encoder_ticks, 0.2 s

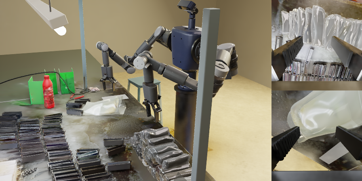R joints -59 63 89 -102 34 136 -30, 441 -416 171, -7 2 -100, 64 -76 -6, 74. L joints -165 -44 -32 92 -88 -114 -55, 423 391 292, -14 -5 -99, -20 98 -2, 62. Camera 984 1681 956, -32 -88 -34, -94 34 0
1381,2770,3059,882,2435,3592,1709,74,174,1550,1686,3093,1049,746,1420,62

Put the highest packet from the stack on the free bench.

1381,2770,3059,882,2435,3592,1709,74,205,1532,1670,3103,1071,729,1426,61
